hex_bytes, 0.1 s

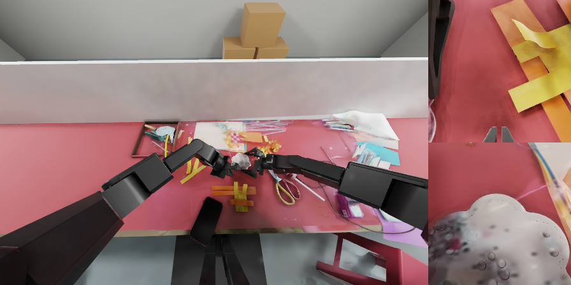R 161 597 218, -79 55 27, 32 0 95, 95. L 81 576 145, 64 70 -31, -44 0 -90, 3. Base. Camera 617, 0 87 49, 100 0 0

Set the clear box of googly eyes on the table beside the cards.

7FE8247E27E180E8021BB7F38028077FC7FE7F6F8B800800800
